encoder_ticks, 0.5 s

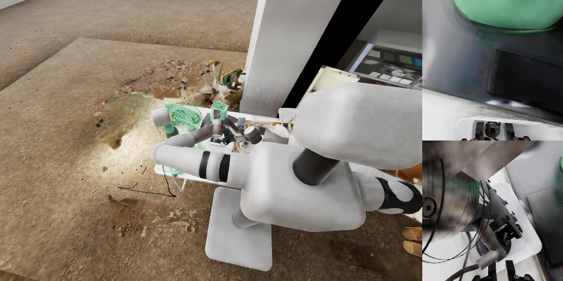R joints 52 3 -89 -75 60 38 -10, 383 228 46, 25 62 -75, 91 -41 -3, 10. L joints -28 56 55 -104 -105 33 60, 425 297 16, 41 8 -91, 10 -99 -5, 23. Camera -181 208 891, 54 10 -84, 18 -98 0
2638,2081,1040,1198,2729,2475,1931,10,1735,2683,2679,860,855,2420,2725,23

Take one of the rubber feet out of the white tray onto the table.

2638,2081,1040,1198,2729,2475,1931,9,1742,2697,2673,861,853,2417,2695,10
